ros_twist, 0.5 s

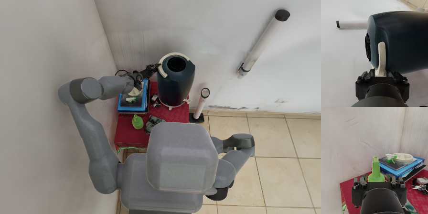R 372 134 159, 52 79 -31, 83 -55 -1, 64. L 682 52 420, 71 -66 -26, -13 25 -96, 32. Camera -43 2 1305, 44 3 -90, 5 -100 0

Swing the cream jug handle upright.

right_twist: {linear: {x: 0.000, y: 0.000, z: 0.000}, angular: {x: 0.00, y: 0.00, z: 0.00}}
right_gripper: {position: 0.065}
left_twist: {linear: {x: -0.013, y: -0.012, z: 0.049}, angular: {x: 0.49, y: -0.27, z: -0.36}}
left_gripper: {position: 0.031}
